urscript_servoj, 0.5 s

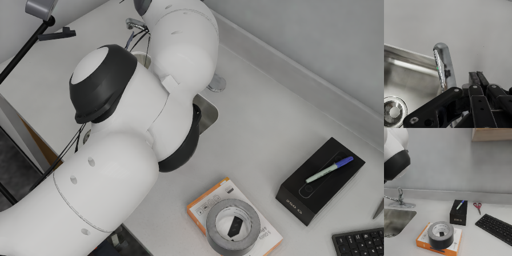R joints -10 66 59 -64 -23 121 105, 701 416 186, -7 55 -83, 96 25 9, 0. Camera 119 -275 897, 41 38 -83, 68 -73 0
servoj([-0.1741, 1.1547, 1.0363, -1.1224, -0.4097, 2.1139, 1.8297])
rq_move(255)

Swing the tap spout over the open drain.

servoj([-0.0669, 1.2482, 0.9730, -1.0439, -0.4185, 2.1813, 1.8235])
